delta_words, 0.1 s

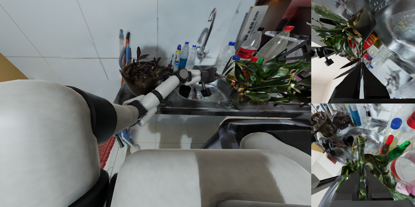R 566 150 433, -47 72 51, 85 21 49, 10. L 353 266 474, 96 16 25, -29 69 67, 3. Base. Camera 421, 0 71 70, 100 -1 0

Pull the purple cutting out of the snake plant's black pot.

R close 10 L left 4 up 1 close 1 B500500500
